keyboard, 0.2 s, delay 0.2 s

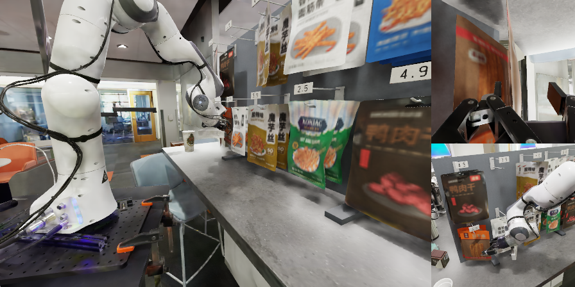R 7 115 1044, 20 44 88, -97 -1 23, 59. Camera 291, -1 19 98, 100 3 0

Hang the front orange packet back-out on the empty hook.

> d1
